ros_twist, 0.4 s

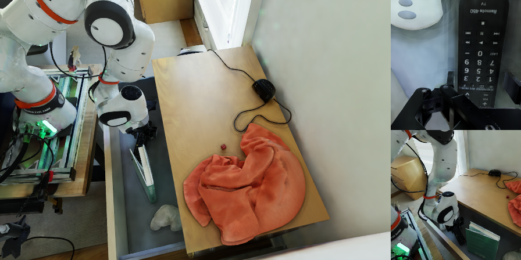R 283 1 -206, -5 0 -100, 98 -20 -5, 67. Camera 479 -539 843, 4 47 -88, 100 -6 1

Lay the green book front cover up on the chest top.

twist: {linear: {x: 0.000, y: 0.000, z: -0.001}, angular: {x: 0.00, y: 0.00, z: 0.01}}
gripper: {position: 0.066}
